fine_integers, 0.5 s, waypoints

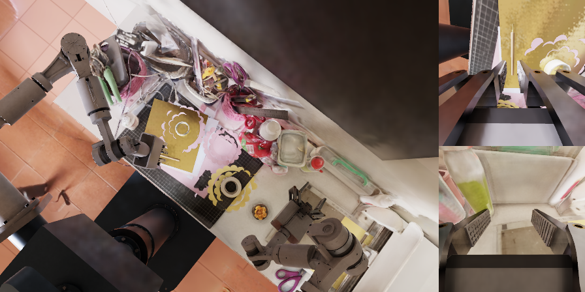R 487 -360 68, 83 -11 -54, -9 -99 7, 68. L 261 111 76, 4 -10 -99, 91 40 -1, 18. Camera 341 -69 1247, 6 5 -100, 63 -77 0
48733,-35999,6797,26725,-738,14466,6752,26093,11086,7581,16632,25563,-1018,1767

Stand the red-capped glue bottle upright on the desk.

51193,-35103,8509,25178,2500,19452,6989,26079,11095,7573,16635,25575,-1005,1960
